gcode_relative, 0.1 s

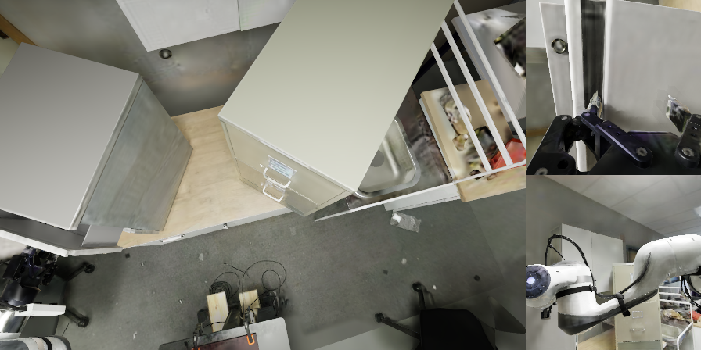R 676 344 575, 90 -34 -26, -25 10 -96, 84. Camera 576 -259 1385, 22 -6 -97, -19 -98 1

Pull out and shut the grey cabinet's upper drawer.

G91 G1 X8.5 Y-4.4 Z-0.1
